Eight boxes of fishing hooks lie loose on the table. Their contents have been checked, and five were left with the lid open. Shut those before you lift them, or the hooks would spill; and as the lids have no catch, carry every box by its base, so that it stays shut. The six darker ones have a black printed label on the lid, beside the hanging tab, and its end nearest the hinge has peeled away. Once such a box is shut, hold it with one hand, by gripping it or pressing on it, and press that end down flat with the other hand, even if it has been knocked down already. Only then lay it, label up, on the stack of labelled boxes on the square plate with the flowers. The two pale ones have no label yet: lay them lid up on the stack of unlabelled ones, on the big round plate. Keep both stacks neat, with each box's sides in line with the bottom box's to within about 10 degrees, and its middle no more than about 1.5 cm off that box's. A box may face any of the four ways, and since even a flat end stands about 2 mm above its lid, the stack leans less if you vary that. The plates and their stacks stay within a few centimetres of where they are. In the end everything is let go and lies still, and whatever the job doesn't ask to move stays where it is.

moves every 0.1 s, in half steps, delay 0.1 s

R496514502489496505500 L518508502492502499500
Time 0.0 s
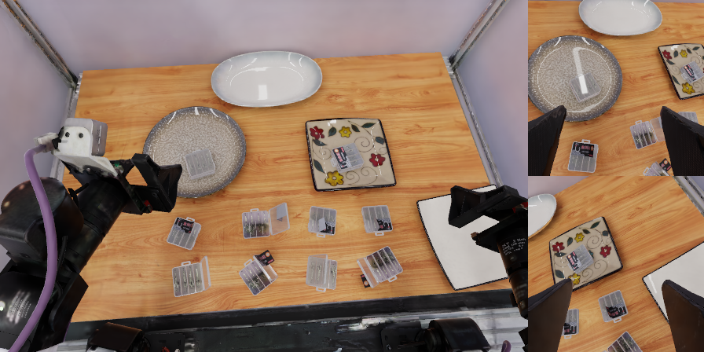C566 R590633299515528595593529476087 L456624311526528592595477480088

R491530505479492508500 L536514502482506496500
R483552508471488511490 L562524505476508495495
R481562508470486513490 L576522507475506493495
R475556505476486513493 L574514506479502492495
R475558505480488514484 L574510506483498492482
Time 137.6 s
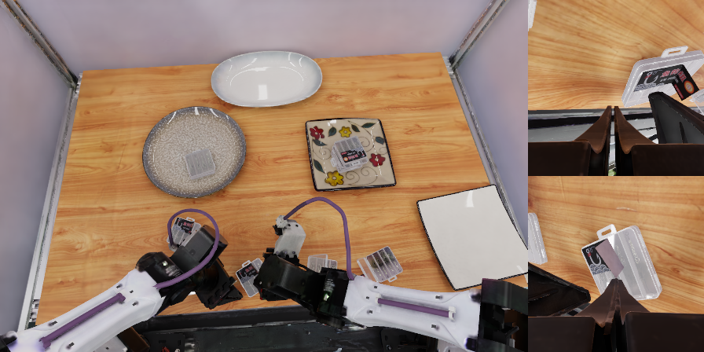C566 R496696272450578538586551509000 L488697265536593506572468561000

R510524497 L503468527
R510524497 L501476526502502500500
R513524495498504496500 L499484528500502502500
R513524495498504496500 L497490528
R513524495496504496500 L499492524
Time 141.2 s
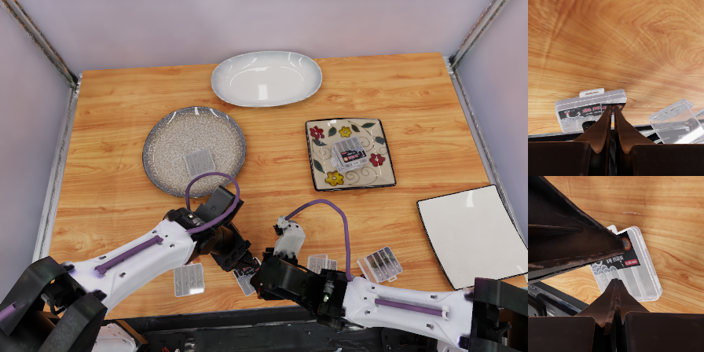C566 R494696272447575540583555507000 L495698282534594505573471562000

R521522492497498488500 L503518492
R521522494497498488500 L501518490
R521522494497498488500 L499518488
R521522492497498488500 L500516486
R521522492497498488500 L498516486
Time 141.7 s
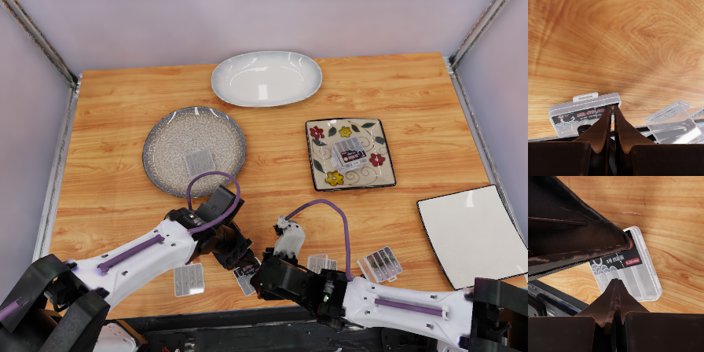C566 R494696272447575540583555507000 L496698283536593506572468561000

R521522492497498488500 L496516485
R521522492497498488500 L494516485
R521522494497498488500 L489514487499500508500
R521522492497498488500 L487514488499500508500
R521522492497498488500 L485514488499500510500
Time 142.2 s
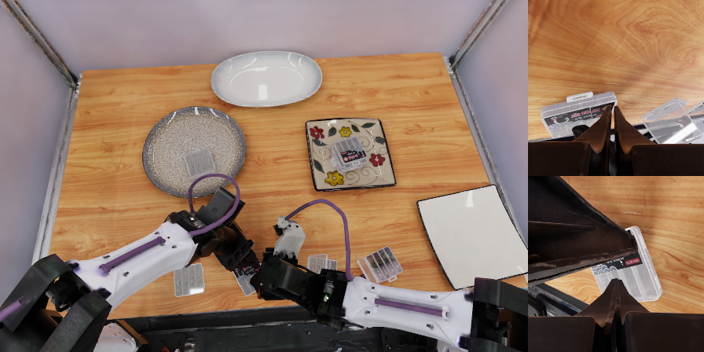C566 R494696272447575540583555507000 L497698283538592506571466562000

R521522492497498488500 L483514488497500510500
R521522492497498488500 L483514488497500510500
R521522492497498488500 L487502492501500506500
R521522492497498488500 L490488497504500504500
R519516494497498490500 L486464500506500505500
R517510494499498492500 L479440504506500505500
R513486495499498494500 L456438513506500503500
R508462497500498498500 L440438529508500501500
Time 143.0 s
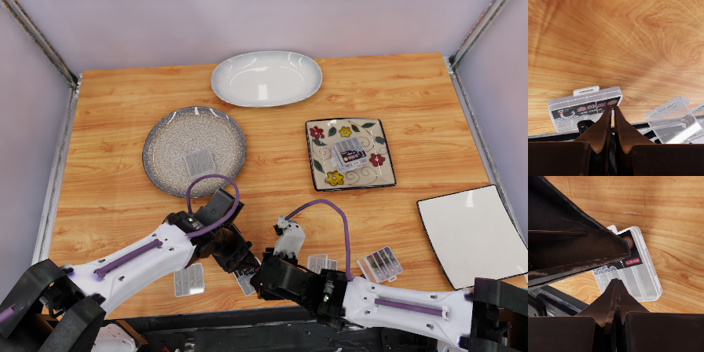C566 R494696272447575540583555507000 L496696281537593506572468562000

R508436497501496494500 L426452532508500499500
R506412499503494490500 L421462521
R491412507506486483500 L431462506504508498500
R478418514510476479500 L436464497504510496500
R480442514514468469514 L443470489502510496500
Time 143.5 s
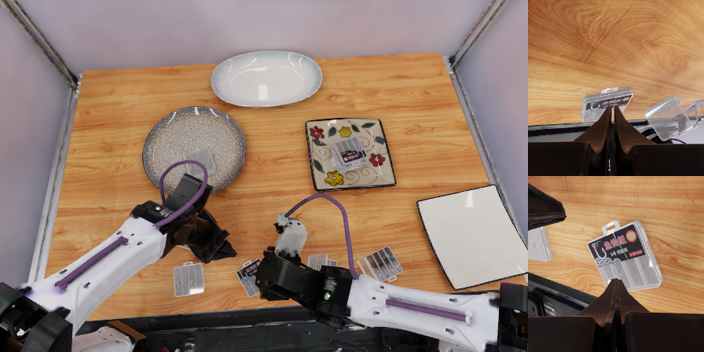C566 R496690272454580538588547508000 L483691287535593509569468564000

R491470511513464461505 L445472486502510496500
R499490510509460455540 L452476482502510498500
R501494510507460455540 L454480479500510498500
R497486510507458457540 L460480479500508498500
R493484509507456459540 L462482482500508496500
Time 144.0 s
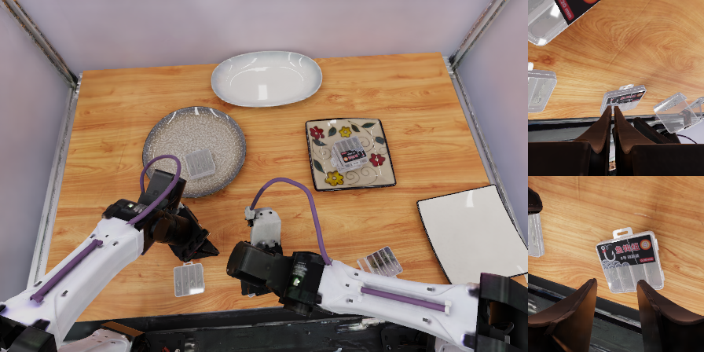C566 R494689274467588533593525526044 L474689286536593509570467563000

R495486509505458460538 L466482482500506496500
R497488510502460464528 L468482482502506496500
R501486506503470474507 L478482483502506496500
R501482506502476482500 L482482484502506496500
R497480506501480490500 L483482486502506496500
